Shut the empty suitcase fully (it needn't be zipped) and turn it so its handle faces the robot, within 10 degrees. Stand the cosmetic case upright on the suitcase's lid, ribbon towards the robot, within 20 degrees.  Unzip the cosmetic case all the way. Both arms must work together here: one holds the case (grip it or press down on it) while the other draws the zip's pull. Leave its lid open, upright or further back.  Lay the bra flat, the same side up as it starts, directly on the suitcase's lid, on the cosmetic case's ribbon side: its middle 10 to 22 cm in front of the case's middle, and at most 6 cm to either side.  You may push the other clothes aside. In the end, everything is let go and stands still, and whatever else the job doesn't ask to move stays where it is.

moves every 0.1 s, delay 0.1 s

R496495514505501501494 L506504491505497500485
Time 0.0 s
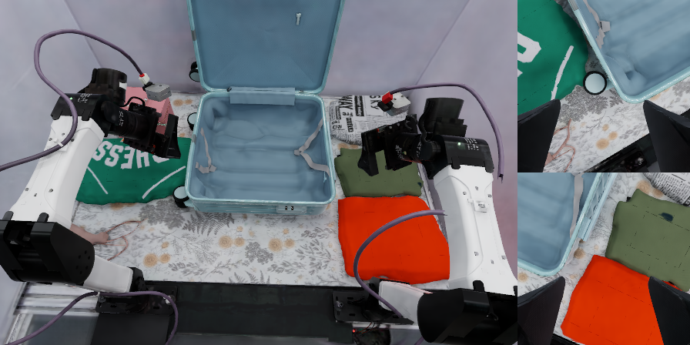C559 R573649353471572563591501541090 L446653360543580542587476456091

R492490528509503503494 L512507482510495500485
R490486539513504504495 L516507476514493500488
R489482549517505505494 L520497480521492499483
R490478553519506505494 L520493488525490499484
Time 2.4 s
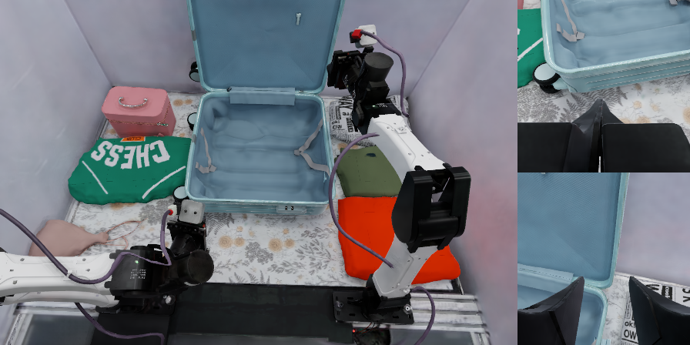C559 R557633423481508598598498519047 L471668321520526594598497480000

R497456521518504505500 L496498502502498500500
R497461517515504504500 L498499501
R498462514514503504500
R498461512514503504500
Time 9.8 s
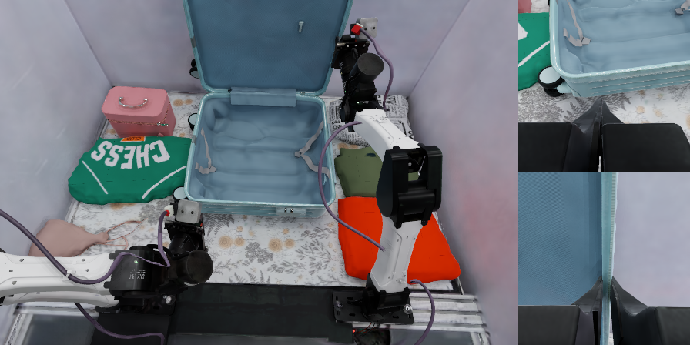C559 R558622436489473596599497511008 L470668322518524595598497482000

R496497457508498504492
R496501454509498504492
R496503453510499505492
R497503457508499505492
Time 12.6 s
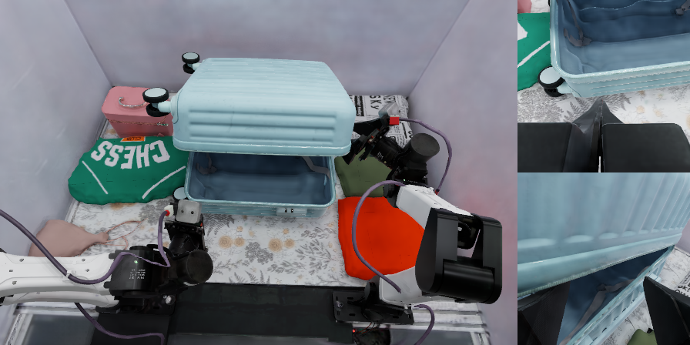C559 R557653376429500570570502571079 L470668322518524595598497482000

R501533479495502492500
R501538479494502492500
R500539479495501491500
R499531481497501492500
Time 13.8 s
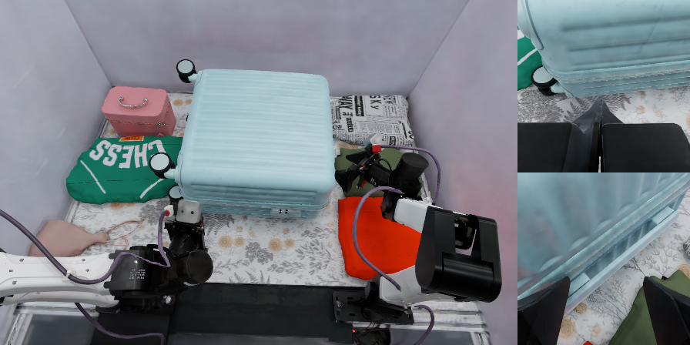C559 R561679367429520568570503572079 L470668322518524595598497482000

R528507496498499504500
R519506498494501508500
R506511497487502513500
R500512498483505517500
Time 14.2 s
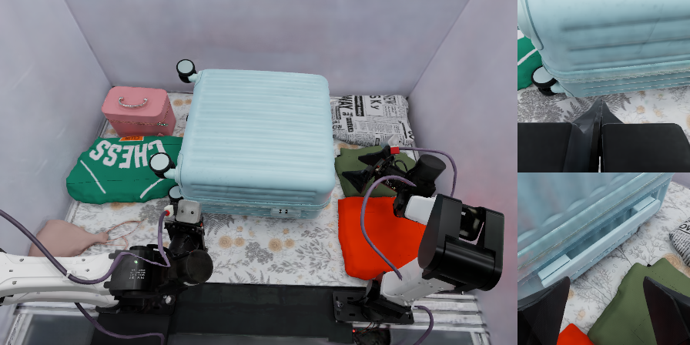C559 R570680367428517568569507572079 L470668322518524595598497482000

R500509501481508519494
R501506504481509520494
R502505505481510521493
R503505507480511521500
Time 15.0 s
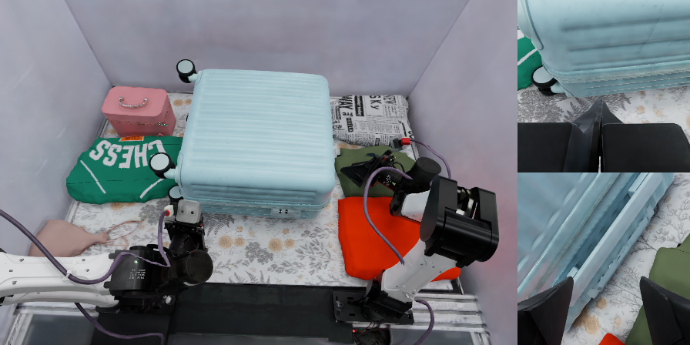C559 R569684370430513570562559551071 L470668322518524595598497482000

R504506509480514520495
R503506509480514520500
R504507510480513520500
R503507510480513520500
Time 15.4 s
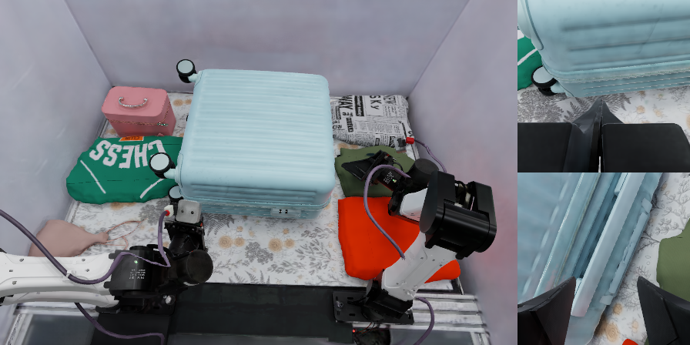C559 R570685371434512574553577535066 L470668322518524595598497482000

R503506510480513520495
R502506509480513520495
R502506509480513520494
R503507510480513520500
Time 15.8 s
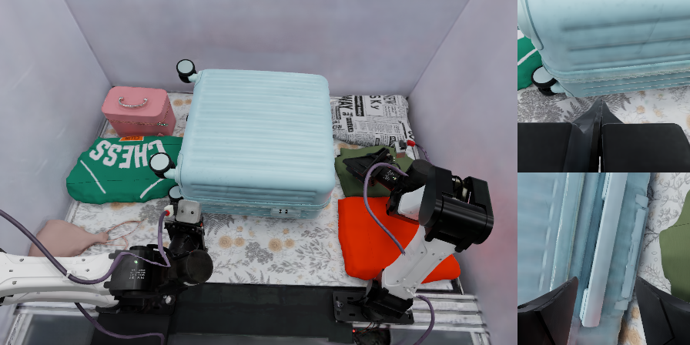C559 R570686374437513577538591516062 L469668322518524595598497482000

R503508510480513520495
R503507510480513520500
R502507509480513520500
R502507509480513520500
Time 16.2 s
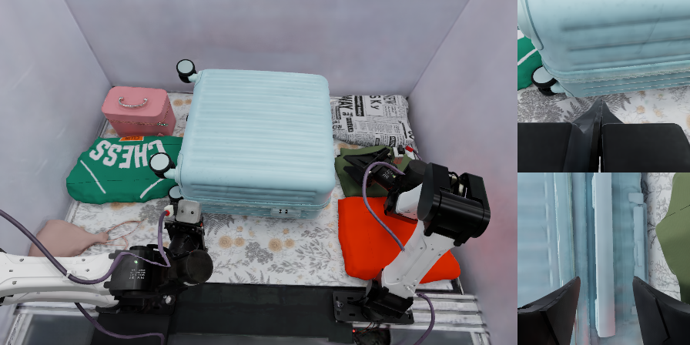C559 R570688376441515579518598495057 L469668322518524595598497482000

R503506507485511514500
R503506505490509508500
R504505503495507503500
R503505502497505501500
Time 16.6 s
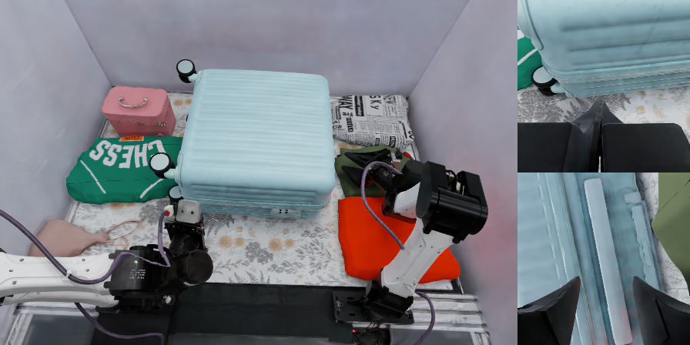C559 R571688378444516581502598481057 L469668322518524595598497482000

R502505501498504500500
R502506501498504499500
R502505500499503498500
R501505499
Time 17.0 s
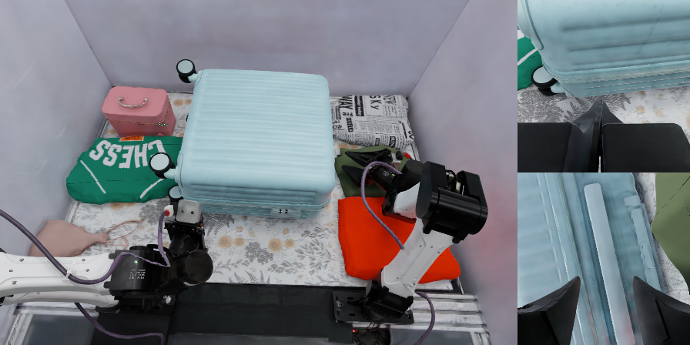C559 R571688379445517582501598480057 L469668322518524595598497482000

R500505498
R499504497
R499504496
R499504496
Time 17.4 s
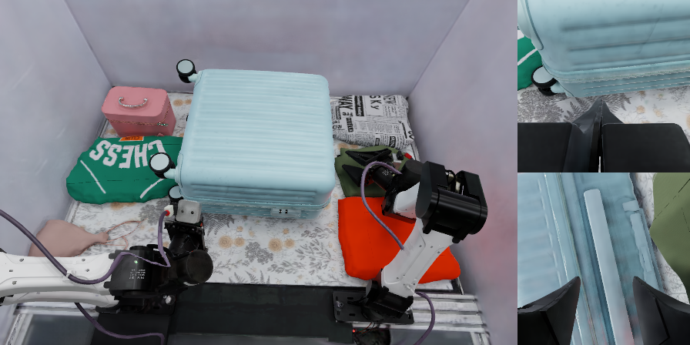C559 R572689379447517583501598480057 L469668322518524595598497482000

R499503496
R499503496
R499502497
hold
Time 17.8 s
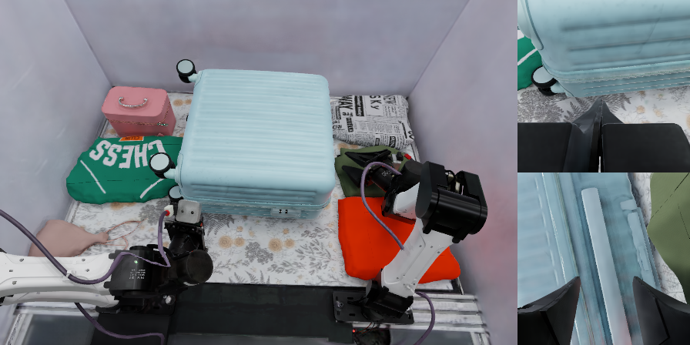C559 R572689379447518583502598480057 L469668322518524595598497482000

hold
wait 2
R490500502499502501495 L498500508
R479501503498504501495 L495499516
R471501505498505501494 L494499522501502500500
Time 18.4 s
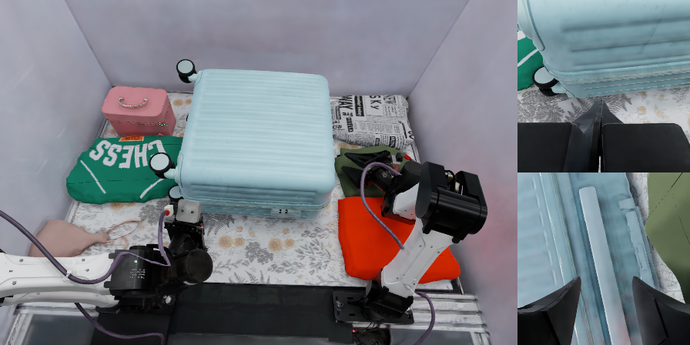C559 R569691378448520583502598478053 L468668324515524596599499485000

R473497507500505501500 L500498521501505499500
R483492510502506500500 L507496516501507498500
R492490511503507501500 L511494514501508498500
R497490510503506501500 L512496512501508499500
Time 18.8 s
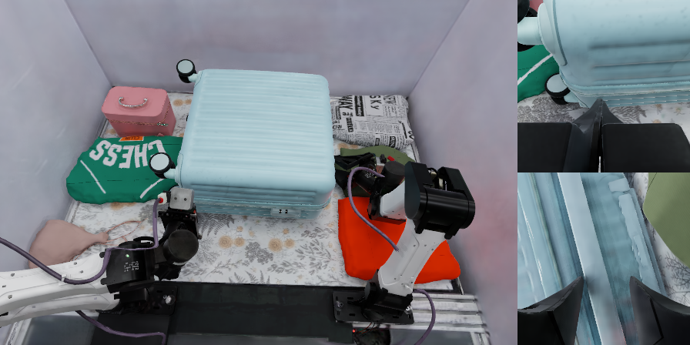C559 R560693378447523582503597475050 L464668330513523596599499487000

R498490509503505501500 L510497511501507499500
R498490508503503501500 L509497510501507498500
R497490507503502501500 L509496508501507497500
R496490508503502502500 L510496505501506497500
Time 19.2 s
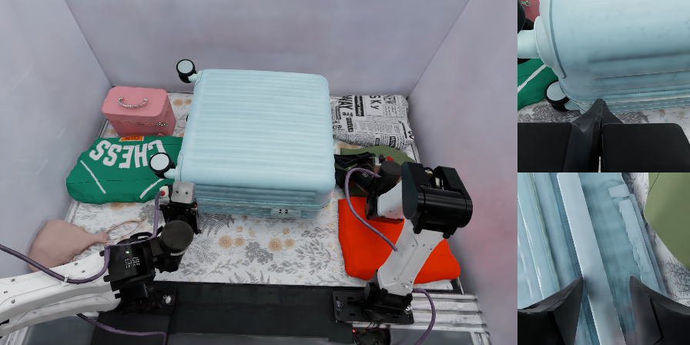C559 R559693380451523584502597474050 L464668333515523596599500485000

R495490509503502502500 L510496502501506497500
R495490510504502502500 L511496501501505497500
R497490509504501501500 L509496500501504497500
R499490509504502501500 L508496501501504497500
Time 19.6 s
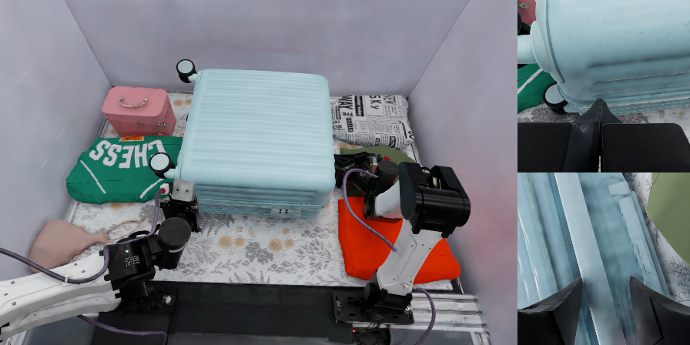C559 R558693380451524584502597474050 L464668334517524596599500483000

R501491509504502501460 L508496501501503497500
R501491508504501501460 L507497501501503497500
R501493507502501501460 L505498500
R500497505499501503468 L503499500
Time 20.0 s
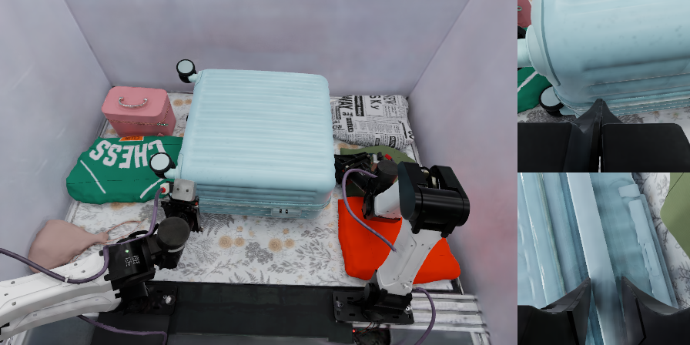C559 R558692381452521585504598478032 L466667334520522595598498480000

R500497505499501503468
R500497505499501503468
R500497505
R500497505
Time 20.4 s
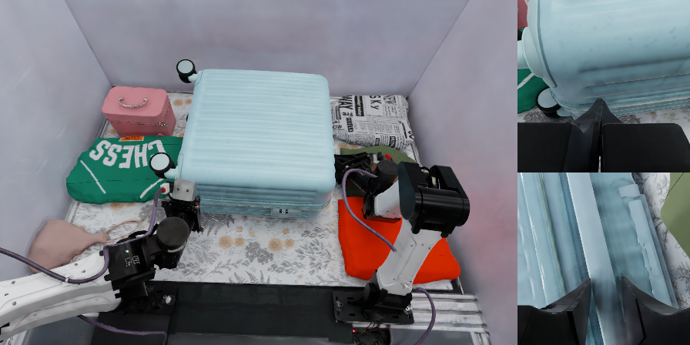C559 R558692381452521585504598478032 L467667334520522595598497480000

R500497505
R500497505
R500497505
R500497505
R500497505
R500497505
R500497505
R500497505
R500497505
R500497505
R500497503499502503490 L498501505
R500497501498504503490 L496500509501501500500
R499499496497506503490 L493500512502502500500
R498500492495508503490 L493498513503504499500
R497501486493510503490 L495495513504507498500
R496503480490511504490 L494492515506508497500
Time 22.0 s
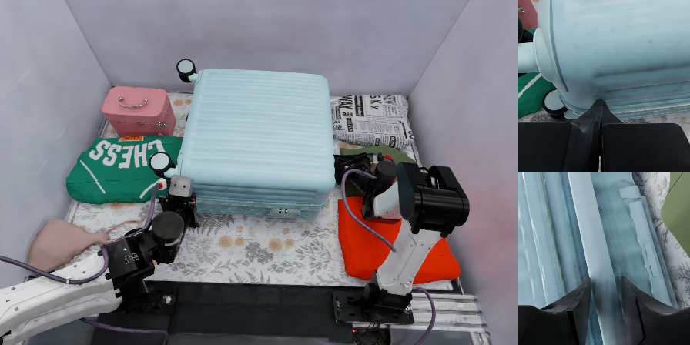C559 R557692381454521586504598479032 L463668337519522596598499481000

R495505475488513505490 L493490518507509497500
R495506473486515506490 L494488520508511496500
R494508470486516507490 L495486523509514496500
R494509468486516507490 L496484524511516496500
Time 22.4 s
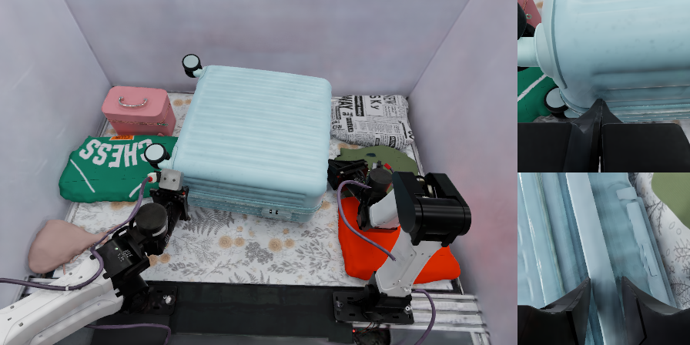C559 R555692376465525590505597475033 L457669342521521596598499479000

R494510466487517508490 L499482526512519495500
R493511464487518507490 L502481528514521496500
R493511465489518507490 L504481530514522496500
R494510468490519506490 L508481530514524496500
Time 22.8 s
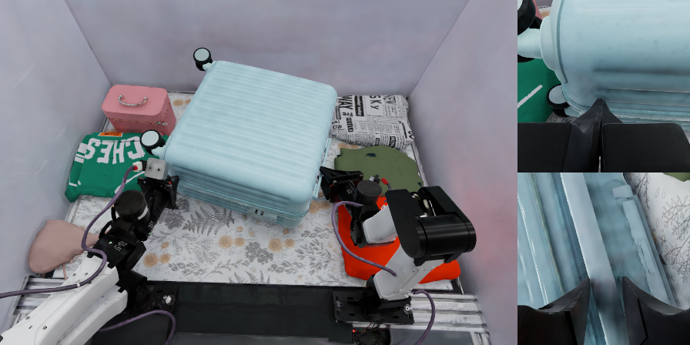C559 R552692368478529593501596471035 L450669351527517595596497473000

R494509470492518506490 L511480529514526497500
R494508471494517505490 L513478528514526497500
R493506472495516504490 L514475528513526498500
R493505473496516504490 L514468531514526498500
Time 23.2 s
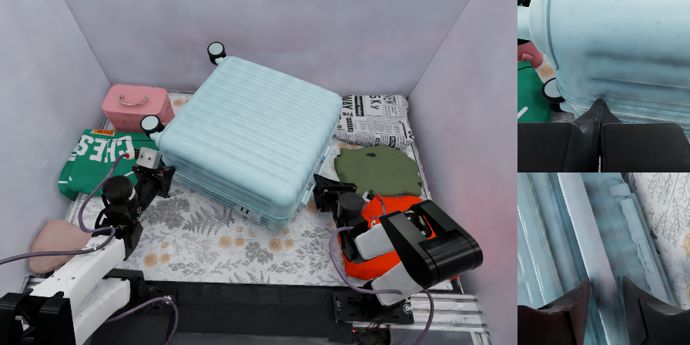C559 R548692361492531595497595469035 L445674360537516591593494463000

R492503474498514502490 L514463533515525499500
R491502474501511501490 L515466533514525499500
R489500476502509499490 L517466532513525499500
R487499476503508498490 L517467532513525499500
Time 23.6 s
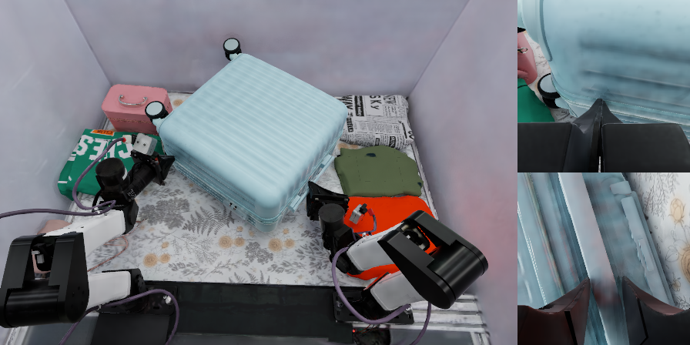C559 R543692354504530595494595470034 L443675370549515586587492452000

R484498478504506498490 L518468532512525500500
R482498479504504497490 L518469531512525500500
R479497482504502497490 L518471531512524500500
R476497484504501497470 L518473530511523500500
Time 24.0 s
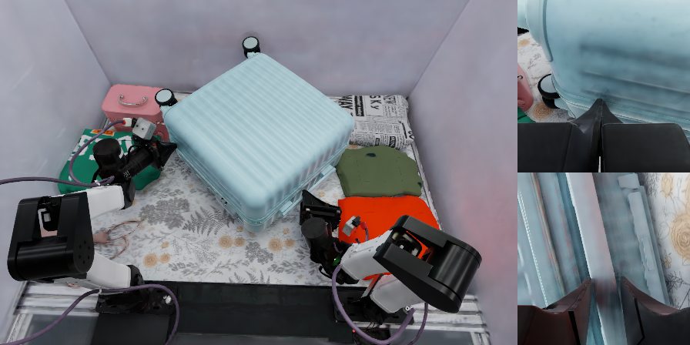C559 R539691347511526596497597474030 L444674380561513578579490440000

R473496485504500497470 L519475530510522500500
R471496485504498497471 L519476529510522500500
R469496485503496499490 L521479529508522500500
R467496485503494500490 L522481528507521500500
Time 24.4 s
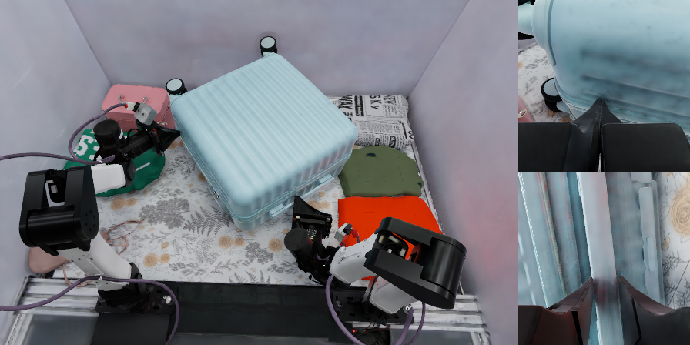C559 R533691343515521597503598479027 L445672391571510570570491429000

R465495486502492501490 L523483526506521500500
R463495486502491502490 L525486525505520500500
R460495486501489502490 L528488524504520500500
R458495486501487503490 L531490524503520500500
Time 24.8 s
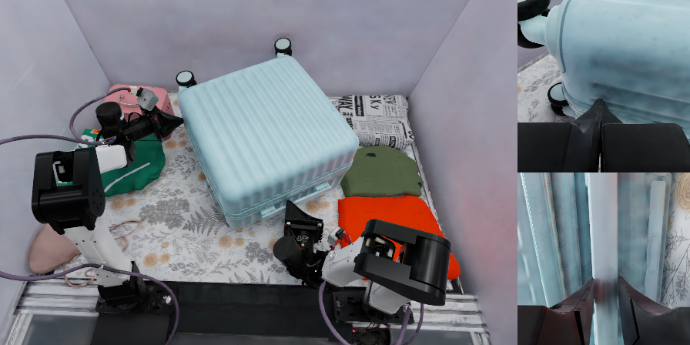C559 R527690340513517598507598482025 L447670401579508560561493421000

R456494487501486503490 L534492522503521500500
R455493487501485503490 L538493520502521500500
R453493487501484502490 L542494518501522499500
R450492487501483501490 L544495516500522499500
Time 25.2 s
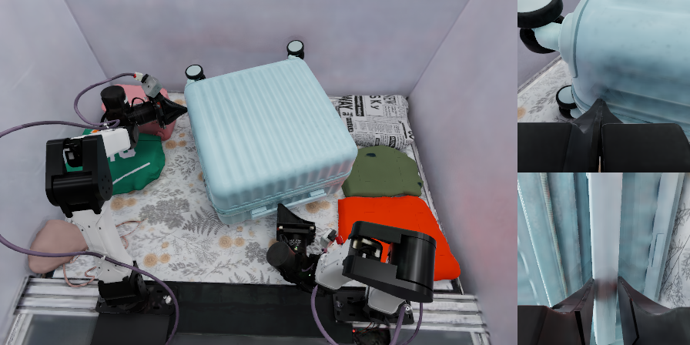C559 R521690338507515599506599484025 L449669411585507552552495415000

R457493489500484501490 L540496506500519499500
R457492490500484500490 L541497502499518499500
R459492490500485500490 L540497499498518499500
R457492490500484500490 L542497500498519498500
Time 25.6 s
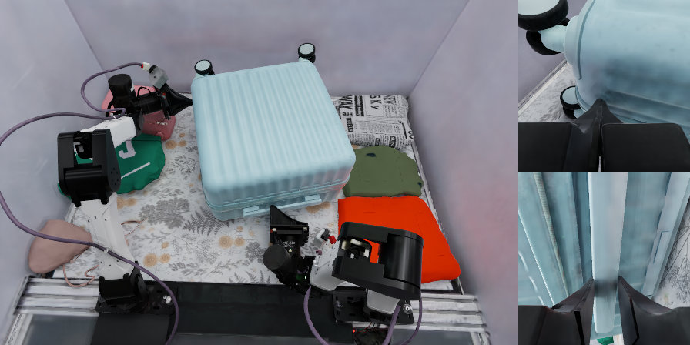C559 R515690337502514599506599486025 L453669417589506545545496411000

R459492490500485500490 L541498497498517499500
R461492490500485500490 L541499493498516499500
R462492490500485500490 L541498491498516499500
R462492490500485500490 L541498491498517498500
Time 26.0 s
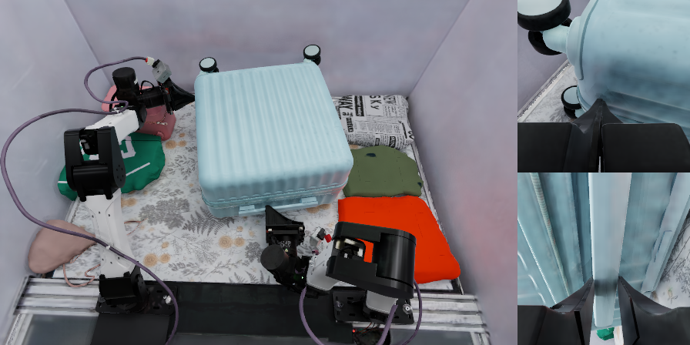C559 R512690337499514599506599486025 L455669421591507541541496409000

R461492490500485500490 L542499491498517498500
R461491490500485500490 L542499491498517498500
R460491490500485500490 L543499490498517498500
R462491489500485499490 L542499489498516498500
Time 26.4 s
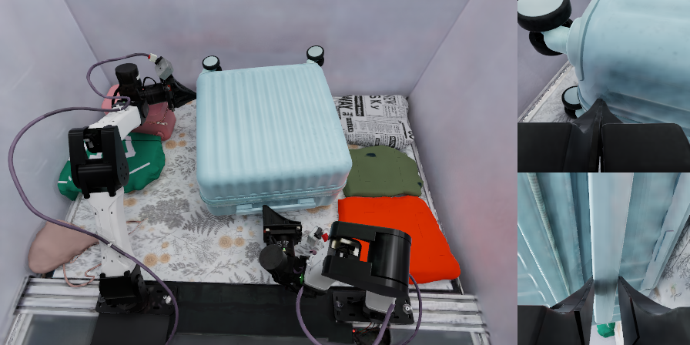C559 R510690337498513599505599487025 L456668424592507538538496408000

R464492489500485499490 L541500486498515498500
R466492489500486499490 L539500484498515498500
R468492490500486499490 L539500483497515498500
R468492490500486499490 L539500483497515498500
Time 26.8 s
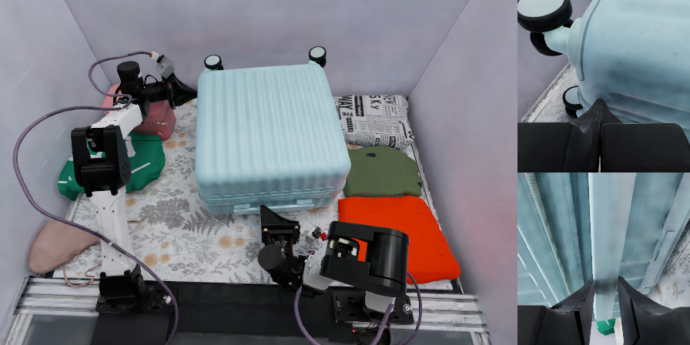C559 R509690337497513599505599487026 L457668425593507537537497407000

R468492490500486499490 L539500482497514498500
R470492490500487500490 L538500482497514498500
R472492491500488500490 L538500482497514497500
R472492491500488500490 L538500482497514497500
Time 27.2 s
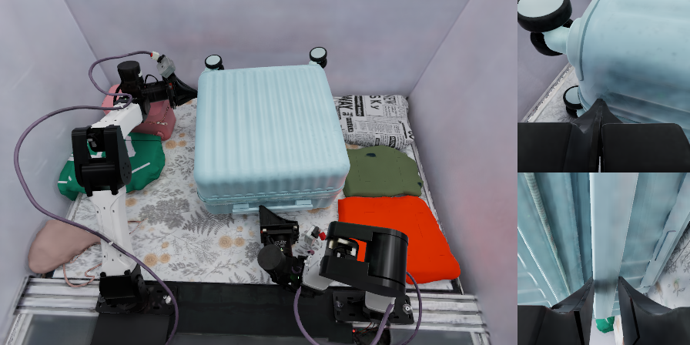C559 R508690337495513599506599487026 L457668425593507536536497407000

R472492491500488500490 L538500482497514497500
R473492491500488500490 L537500482497514497500
R473492492500489500490 L537500482497514497500
R474492492500489500490 L537500482496514497500
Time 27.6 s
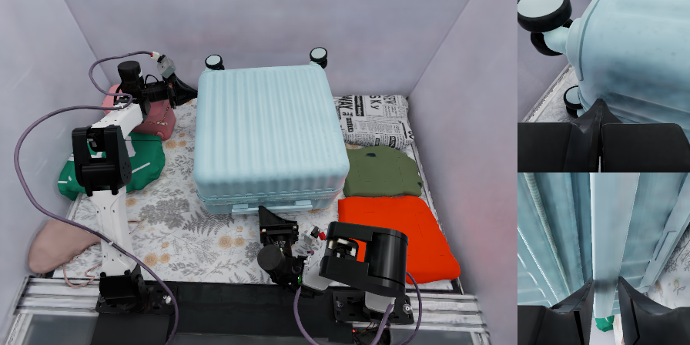C559 R507690337495513599506599487026 L457668425593507536536497407000

R474492492500489500490 L537500482496514497500
R484492491500491500490 L532500474496511497500
R494493492499494501490 L528499468497509497500
R500493492499495501490 L525499464496508497500
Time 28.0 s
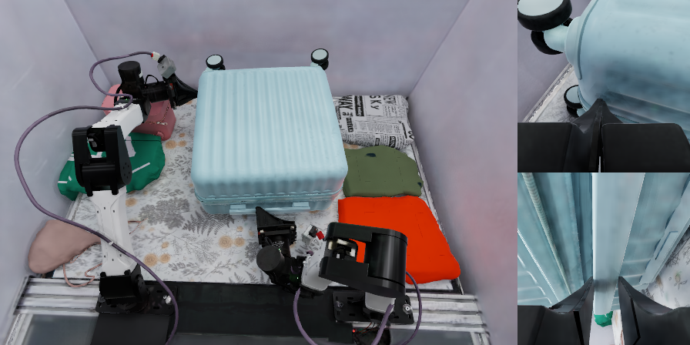C559 R506690336492514599507599487026 L457670424593507536536497407000

R495493492499494501490 L528489473498510498500
R491493492500494501490 L530478484501512498500
R490492493500494501490 L531476489502513498500
R487492493500493501490 L533476491502513498500
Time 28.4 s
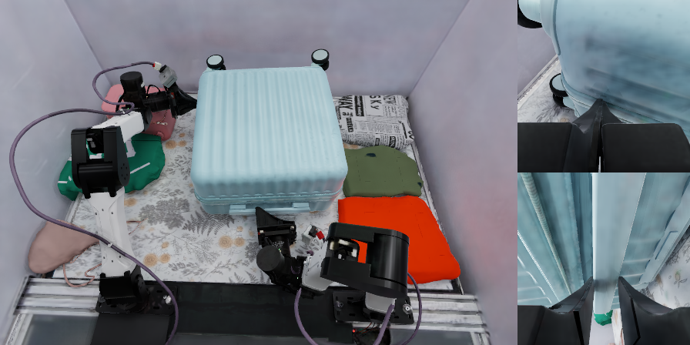C559 R505690336491514599507599486026 L457674420593508537537492408000

R485492494500493502490 L535478493503514498500
R482492495501492502490 L536483493502515498500
R480491495501492502490 L538488493501515498500
R480491495501492502490 L538491491500515498500
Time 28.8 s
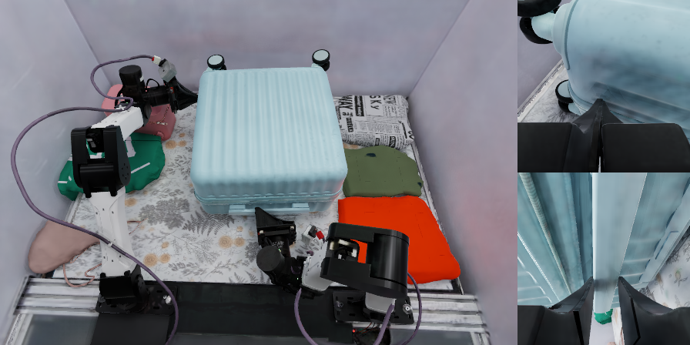C559 R505690335491514599507599486026 L458670422593507536536494407000

R481491496501492502490 L537493488500514498500
R482491496501493501490 L536493486500514498500
R483491496501493501490 L536493485500514498500
R484491496500493501490 L536493485500514498500
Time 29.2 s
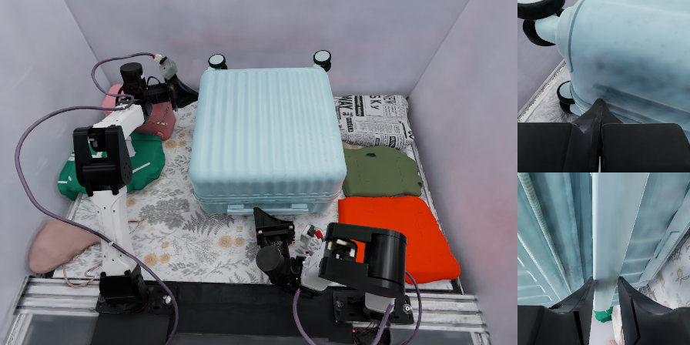C559 R504690335490514598507599487026 L458670424594507535535494407000

R484491496500493502490 L535493485500513498500
R485492496501494502490 L535493484500513498500
R487492497501495502490 L535494484500513498500
R489492497501496502490 L535494484500513498500
